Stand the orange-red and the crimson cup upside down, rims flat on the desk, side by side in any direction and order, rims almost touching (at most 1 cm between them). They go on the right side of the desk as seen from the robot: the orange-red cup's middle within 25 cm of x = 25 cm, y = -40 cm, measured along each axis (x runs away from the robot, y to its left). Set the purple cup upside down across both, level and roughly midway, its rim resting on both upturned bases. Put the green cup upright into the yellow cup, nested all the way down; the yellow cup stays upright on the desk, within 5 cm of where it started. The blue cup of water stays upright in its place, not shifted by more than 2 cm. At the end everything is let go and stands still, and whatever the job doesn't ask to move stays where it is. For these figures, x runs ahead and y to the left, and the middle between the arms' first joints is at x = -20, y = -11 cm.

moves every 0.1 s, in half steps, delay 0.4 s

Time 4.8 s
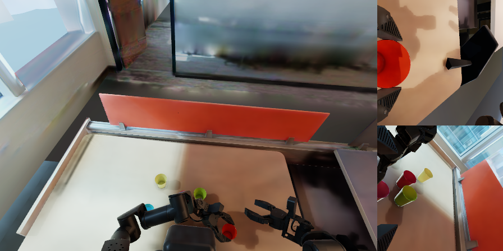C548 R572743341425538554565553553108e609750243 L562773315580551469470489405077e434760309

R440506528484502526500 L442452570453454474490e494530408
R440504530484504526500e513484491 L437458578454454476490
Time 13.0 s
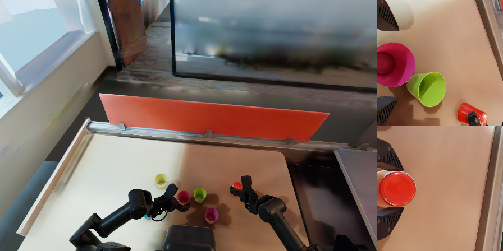C548 R583796385489575565598499519063e622735268 L500790366549572549571500429100e396750295

R499480494500500500517 L504498500500500500478
R497458486500500500511 L502498500500500500487
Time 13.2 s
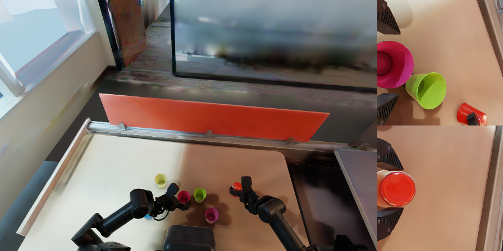C548 R583797385488575565598499519070e622735267 L501792367549572549571500429091e397751296

R490428483501502508513 L502476502500500500487
R478414476500504518509e509490485 L502452502502500500487
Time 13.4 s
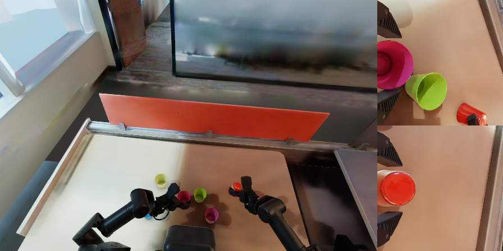C548 R583797385488575565598499519080e622735267 L501793367549572549571500429081e397751296

R468410475497506534512e504498476 L503418510497494484490
R456412476497510551509 L505402510487488471490e509512493
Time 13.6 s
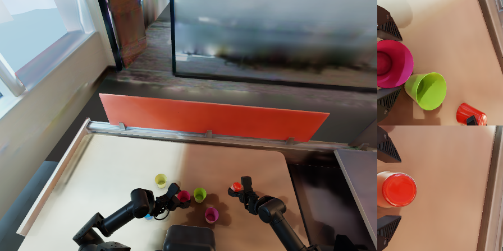C548 R583795383488576564598500519089e622734267 L502793367549572549571500429077e398751296

R450418476495512555506 L498404520480478458488e508520475
R441424475495512555500 L500416520475476448494
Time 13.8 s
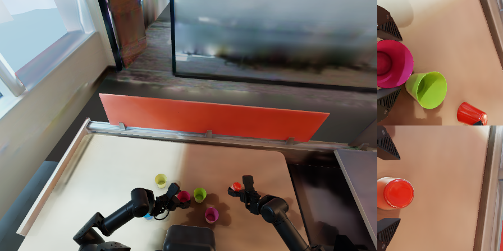C548 R581788381485575564598504518096e624732266 L502791367549573548571500429077e398751297

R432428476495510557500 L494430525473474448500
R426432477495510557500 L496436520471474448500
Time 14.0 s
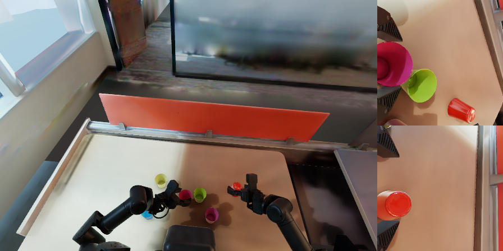C548 R576779378475573563597520516102e624732264 L503782367553571547572492431072e398751298

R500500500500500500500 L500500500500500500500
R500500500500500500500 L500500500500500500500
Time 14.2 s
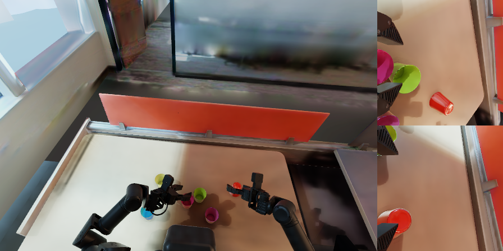C548 R570770376463568563591539512106e624733261 L503772368561565546574475437064e399753295

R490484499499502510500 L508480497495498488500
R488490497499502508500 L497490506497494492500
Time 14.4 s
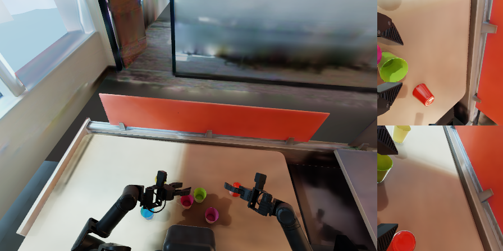C548 R562763373452561563582557508106e622736258 L503764370569557545572455447063e399754292

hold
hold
